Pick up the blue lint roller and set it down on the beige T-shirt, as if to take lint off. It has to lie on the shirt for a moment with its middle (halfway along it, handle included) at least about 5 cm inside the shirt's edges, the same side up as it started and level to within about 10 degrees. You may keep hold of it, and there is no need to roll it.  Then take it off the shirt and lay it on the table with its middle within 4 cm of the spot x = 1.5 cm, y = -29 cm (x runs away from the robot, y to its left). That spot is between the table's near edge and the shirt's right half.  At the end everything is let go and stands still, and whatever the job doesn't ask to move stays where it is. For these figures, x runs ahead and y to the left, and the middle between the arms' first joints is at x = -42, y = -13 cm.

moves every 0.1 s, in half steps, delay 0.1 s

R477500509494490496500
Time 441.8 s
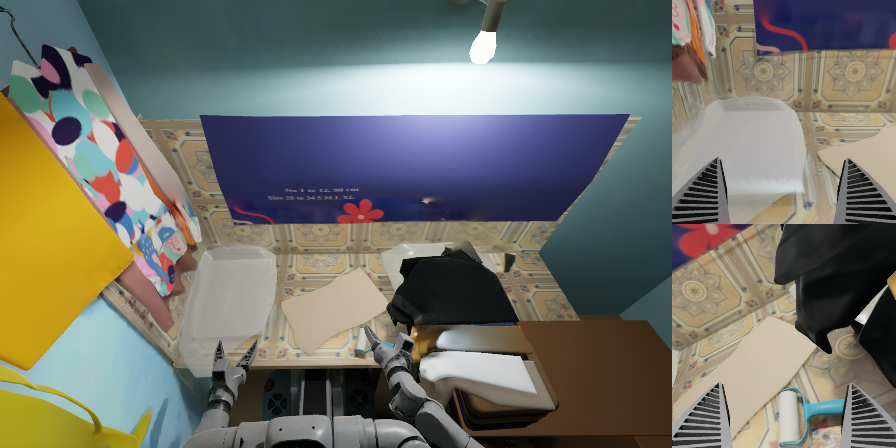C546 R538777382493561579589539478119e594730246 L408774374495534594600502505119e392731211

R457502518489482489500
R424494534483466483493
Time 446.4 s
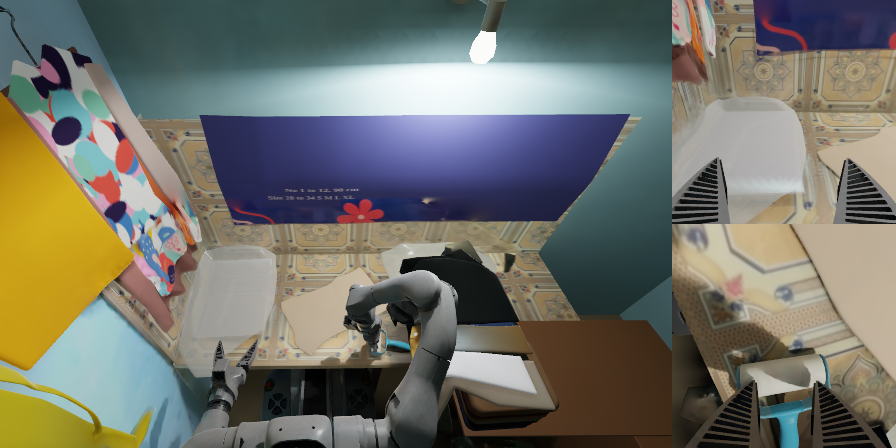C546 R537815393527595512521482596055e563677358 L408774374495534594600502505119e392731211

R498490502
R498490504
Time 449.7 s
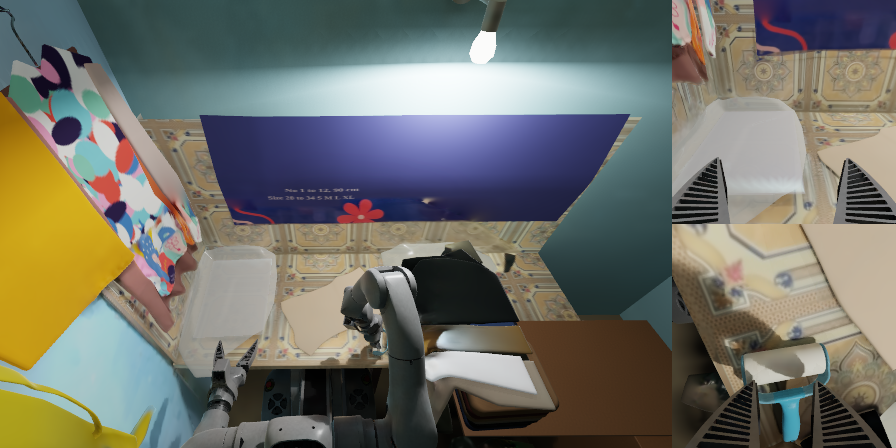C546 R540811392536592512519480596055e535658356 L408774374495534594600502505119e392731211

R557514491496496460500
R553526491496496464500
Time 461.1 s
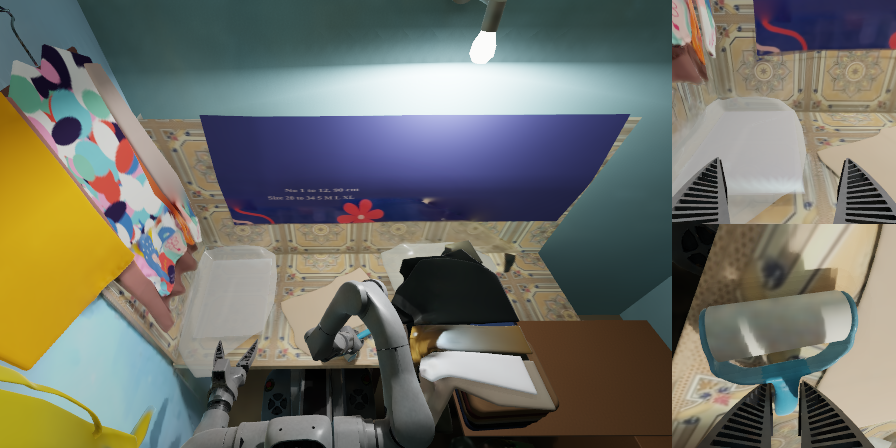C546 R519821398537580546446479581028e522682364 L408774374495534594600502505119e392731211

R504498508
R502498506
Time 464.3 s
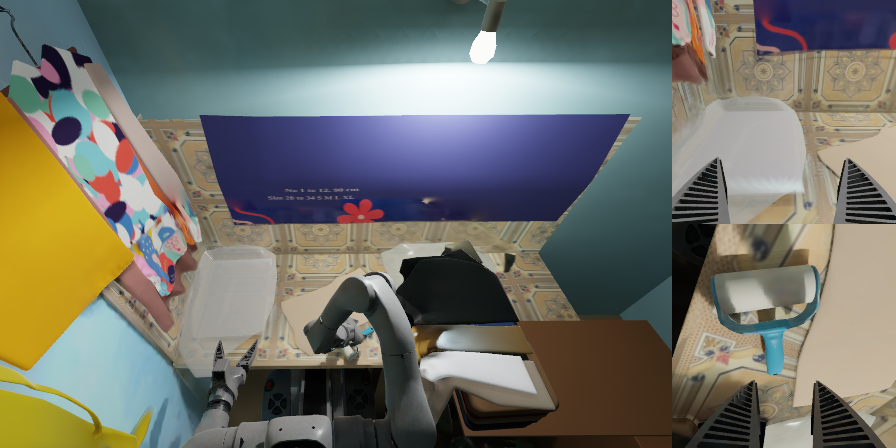C546 R519805399538580547446478581055e524666359 L408774374495534594600502505119e392731211

hold
hold
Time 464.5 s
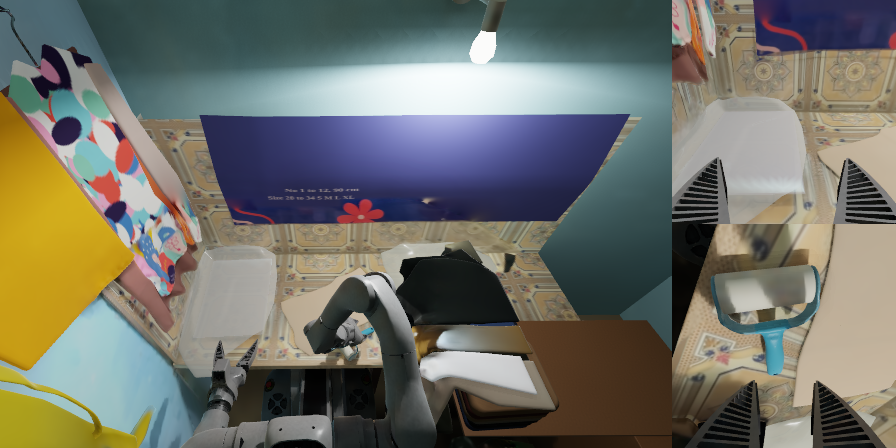C546 R519805399538580547446478581055e524666359 L408774374495534594600502505119e392731211

hold
hold
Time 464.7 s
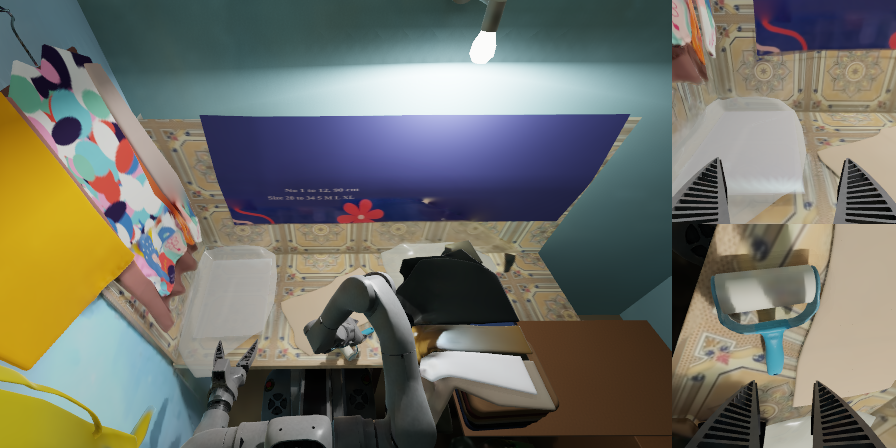C546 R519805399538580547446478581055e524666359 L408774374495534594600502505119e392731211

done
